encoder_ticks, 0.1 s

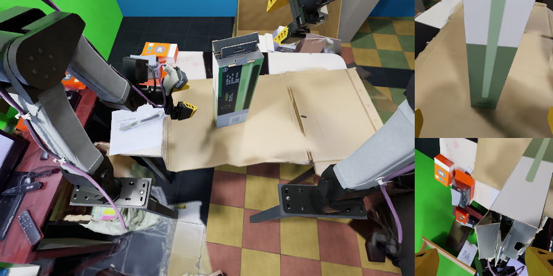R joints 9 100 96 -63 -29 81, 384 -139 421, 27 53 -80, -84 -27 -47, 64. L joints -11 109 31 34 52 33, 311 90 215, 29 -85 -43, -93 -36 7, 93. Camera -84 -2 742, 43 5 -90, 5 -100 -3
2149,3183,3145,1333,1720,2970,64,1925,3284,2398,2434,2635,2421,93

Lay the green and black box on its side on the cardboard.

2153,3191,3142,1336,1697,2981,62,1920,3291,2412,2466,2673,2437,93
